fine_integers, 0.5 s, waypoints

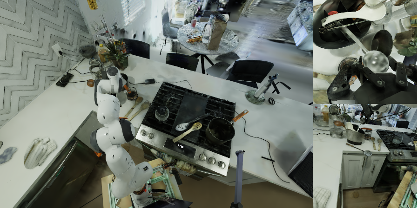R 788 -41 219, 54 2 -84, 82 -19 53, 66. Camera -124 -105 1097, 54 -18 -82, -31 -95 0
78794,-4067,21939,20957,17293,6360,6648

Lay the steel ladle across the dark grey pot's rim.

79077,-12925,35372,20637,17650,6445,2610
